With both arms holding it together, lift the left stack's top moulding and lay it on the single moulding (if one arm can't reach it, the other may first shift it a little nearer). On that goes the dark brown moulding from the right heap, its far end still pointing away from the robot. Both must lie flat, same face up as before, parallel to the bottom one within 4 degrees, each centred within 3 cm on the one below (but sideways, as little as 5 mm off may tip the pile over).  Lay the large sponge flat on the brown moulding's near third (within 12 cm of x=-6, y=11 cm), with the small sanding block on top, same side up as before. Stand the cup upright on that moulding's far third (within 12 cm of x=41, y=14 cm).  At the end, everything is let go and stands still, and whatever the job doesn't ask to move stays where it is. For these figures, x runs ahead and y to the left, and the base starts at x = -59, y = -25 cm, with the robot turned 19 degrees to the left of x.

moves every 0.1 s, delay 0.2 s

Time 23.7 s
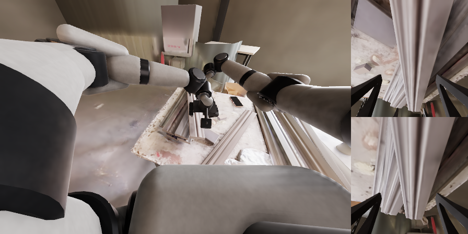C546 R536598392501596527400499507089e573539305 L533598342502596527400500509089e453518298

B510501504
B505501501
hold
hold
hold
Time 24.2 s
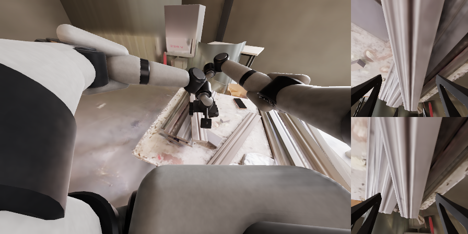C546 R537597393501596527400499506089e573539307 L534597343502596527400500508089e454518299

R499505501500500498500 L498505501500499498500
R498510502499500497500 L496509502500499497500
R495510502499500497500 L496510501499500497500
R495509501 L496511500499499496500
R496508501499500498500 L497510501499499496500
R499510501 L496510500499499497500
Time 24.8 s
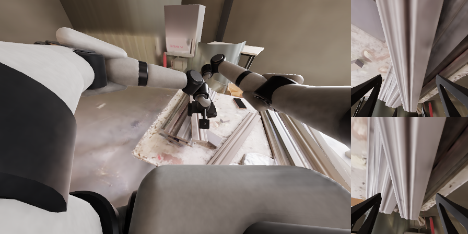C546 R536599394505596528400504506089e570539308 L533599344504596528400502508089e453519299

R498510499 L499509499
R498509499 L500509499
R501509499 L501508499
R500508499 L501507500
R500507499 L501507500
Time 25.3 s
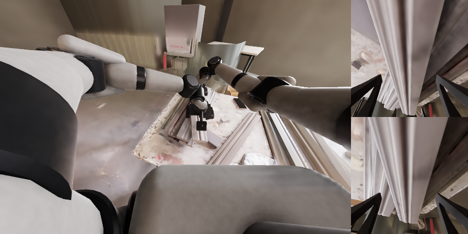C546 R536603395507596527400506506089e568540309 L531603345506596527400505507089e451521299

R500506499 L502506500
R499506500 L503507498
R500506500 L503506499
R499507500 L502507499
R501507500 L502506499
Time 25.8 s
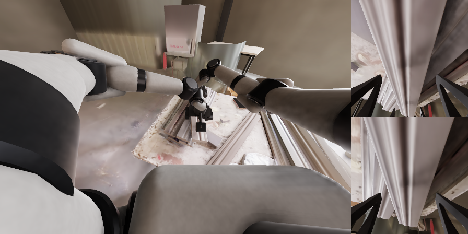C546 R536606395507596527400506506089e568542309 L531606345506596527400505507089e451522299

R500506499 L502505499
R502504499 L505503499
R504503499 L506502499
R505502499 L507502499
R507502499 L507502499
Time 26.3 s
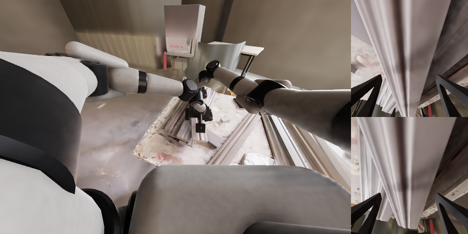C546 R536607395507596527400505506089e567542309 L531607345506596527400505507089e452523300

R504501500 L505502500
L504501499
L502501500
L502501500
hold
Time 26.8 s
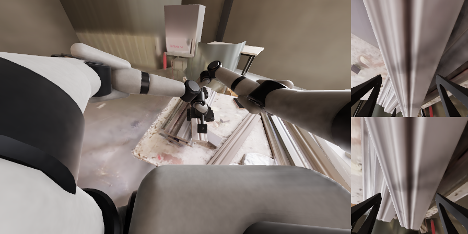C546 R538608395507596527400505506089e568543309 L533608344507596527400505507089e453524300

L502501499
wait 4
R499504500 L500503500
R499507500 L501506500
R498509500 L500509500
R498508500 L499510499
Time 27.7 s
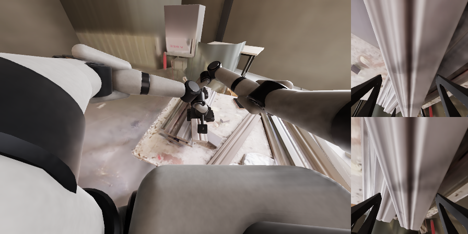C546 R538609395507596527400506506089e568543309 L534608345507596527400505507089e453524301

R499506500500501503500 L499507499500500503500
R499504500501501506500 L499504500500500506500
R500501501501501505471 L500501500501500505471
R502500501500501502471 L499501500500500502471
R499499500500500501483 L498501500500500501482
